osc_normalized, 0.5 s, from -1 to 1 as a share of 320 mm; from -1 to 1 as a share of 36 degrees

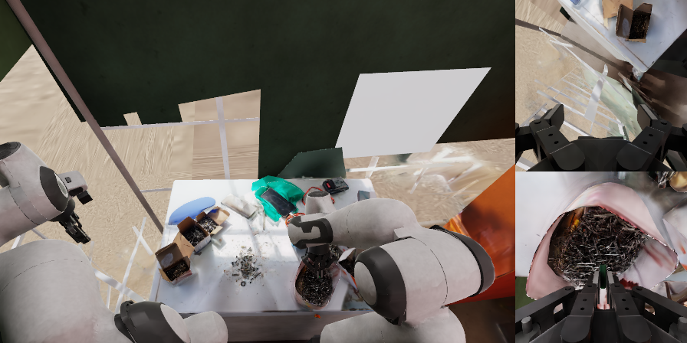R 259 -200 91, -49 -9 -87, 10 -99 4, 7. L 300 549 388, 0 0 -100, -77 -64 0, 85. Camera -90 60 1120, 63 -3 -77, -3 -100 2

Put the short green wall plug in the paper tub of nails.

[-0.036, -0.008, -0.066, 0.000, 0.000, 0.000, 0.95, 0.000, 0.000, 0.000, 0.000, 0.000, 0.000, -1.00]
